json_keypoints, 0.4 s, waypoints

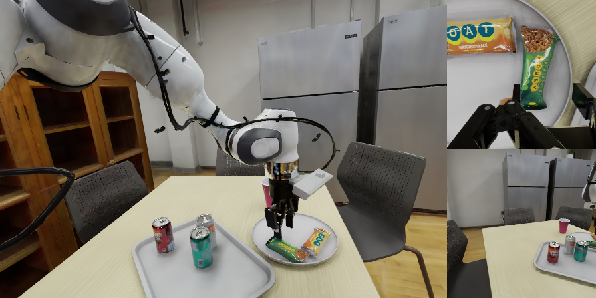R 554 -308 85, 0 0 -100, -88 47 0, 60. Camera -16 -340 474, 92 30 -23, 29 -95 -10
{"arm": {"points": [554.2, -308.6, 204.9, 589.1, -327.0, 84.8, 518.8, -289.6, 85.0]}}

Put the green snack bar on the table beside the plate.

{"arm": {"points": [559.7, -316.1, 138.8, 590.7, -341.5, 18.8, 528.5, -290.8, 18.8]}}
